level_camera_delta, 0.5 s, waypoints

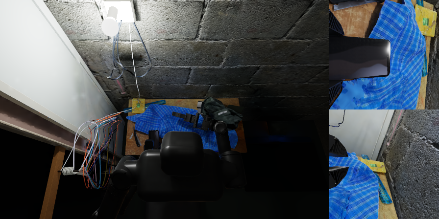R 60 1156 435, -84 36 39, 48 85 24, 16. L -81 1233 241, 5 75 66, 100 -7 1, 72. Camera 1306, -1 93 37, 100 1 0

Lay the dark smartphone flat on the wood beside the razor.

R506518541483521498494 L481531471478495506484
